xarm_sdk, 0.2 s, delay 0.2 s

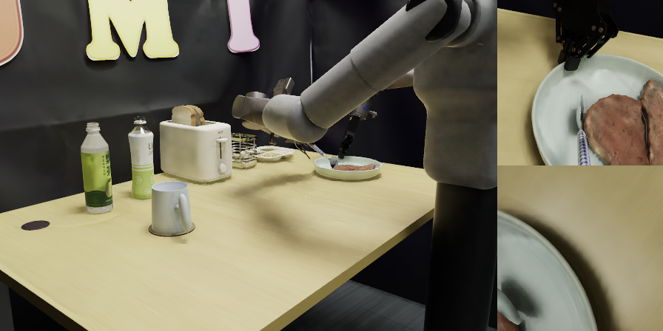R 485 -335 32, 12 40 -91, 58 -77 -27, 5. L 486 -146 108, -10 -90 -43, -97 -1 24, 10. Camera -284 1019 377, 64 -73 -24, -76 -65 -1
right.set_servo_cartesian([484.5, -334.7, 32.5, -163.6, -19.0, 31.9])
right.set_gripper_position(61)
left.set_servo_cartesian([485.8, -146.3, 107.7, 150.5, -60.4, -63.0])
left.set_gripper_position(120)

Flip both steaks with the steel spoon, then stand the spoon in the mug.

right.set_gripper_position(0)
left.set_servo_cartesian([481.3, -147.9, 106.8, 150.1, -60.1, -63.2])
left.set_gripper_position(0)
